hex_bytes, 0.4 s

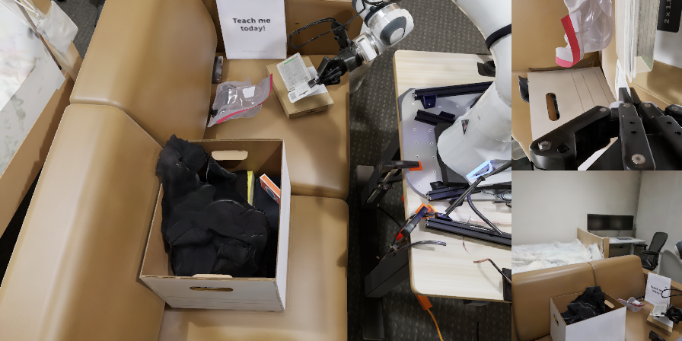R 184 1056 856, -82 41 -40, 43 90 5, 3. Camera 1198, 0 89 46, 100 0 0

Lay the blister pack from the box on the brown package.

7F47FD800800800800FFF
